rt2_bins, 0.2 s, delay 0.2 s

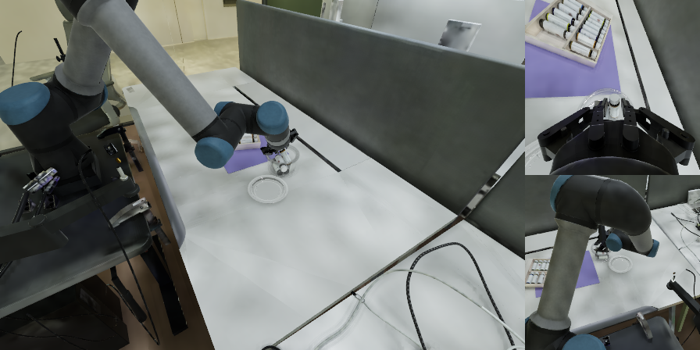R 643 -228 79, 45 46 -76, 89 -19 41, 29. Camera 218 -810 583, 38 64 -66, 86 -51 0

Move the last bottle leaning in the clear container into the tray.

0 128 128 128 128 128 128 226
